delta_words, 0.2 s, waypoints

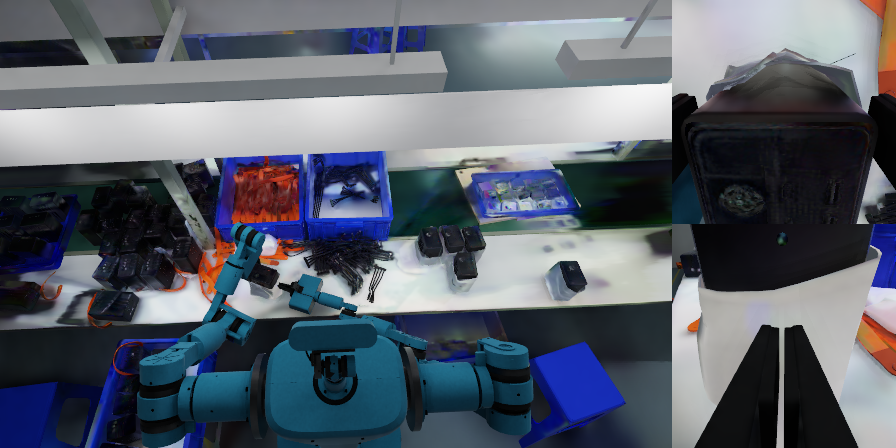R -244 1383 646, -93 12 35, 35 -1 94, 2. L -352 1326 688, -4 100 2, 35 -1 94, 72. Camera 1470, -1 83 56, 100 2 0

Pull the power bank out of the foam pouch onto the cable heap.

R close 2 L right 6 near 2 tipnear 1
